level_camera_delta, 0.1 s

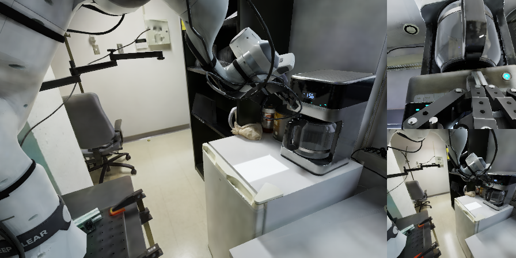R 362 249 696, 65 75 12, -18 0 98, 1. Camera 510, -3 41 91, 100 8 0

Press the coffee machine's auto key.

R497493504500501499499
